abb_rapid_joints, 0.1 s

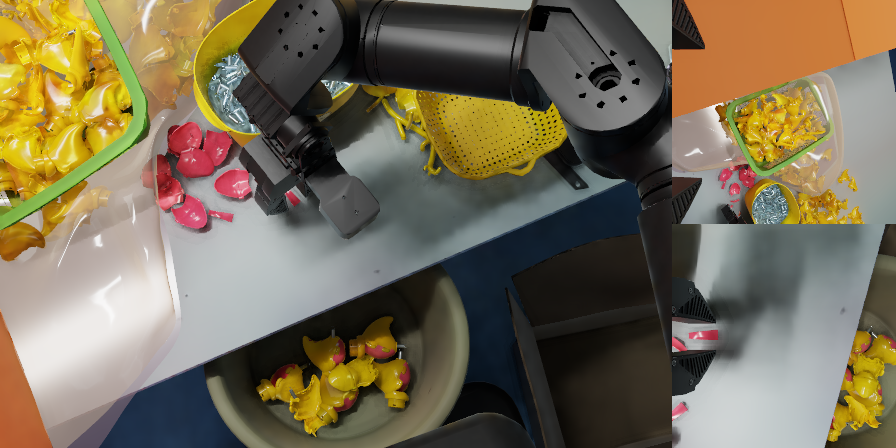R joints -90 -16 111 -67 20 -52 59, 441 -29 27, 1 0 -100, -32 95 0, 26. L joints -25 138 12 -95 141 79 -3, 371 345 524, 52 -15 -84, -26 -97 2, 108. Camera 150 16 1026, 23 -8 -97, -34 -94 0
T_ROB_R: MoveAbsJ [-89.6,-16.3,111.4,-66.8,20.4,-51.6,58.6], vmax, fine, tool0;
T_ROB_R: g_MoveTo 25.9;
T_ROB_L: MoveAbsJ [-25.1,137.6,11.6,-95.4,140.7,79.4,-3.4], vmax, fine, tool0;
T_ROB_L: g_MoveTo 107.8;

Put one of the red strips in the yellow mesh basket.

T_ROB_R: MoveAbsJ [-88.6,-15.7,111.7,-65.7,21.5,-51.6,57.7], vmax, fine, tool0;
T_ROB_R: g_MoveTo 25.6;
